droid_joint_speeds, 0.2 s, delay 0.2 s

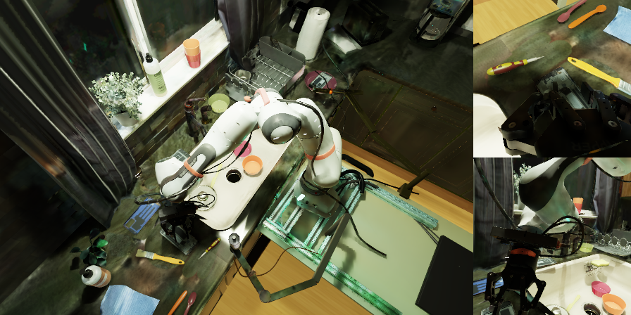R joints 26 32 26 -110 38 131 53, 557 -300 51, 43 51 -75, 81 -58 8, 45. Camera 652 64 1182, -41 -32 -85, -62 79 0

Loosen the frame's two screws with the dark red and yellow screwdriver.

[-0.24, -0.13, 0.23, -0.37, 0.91, 0.15, -0.28, 0.48]
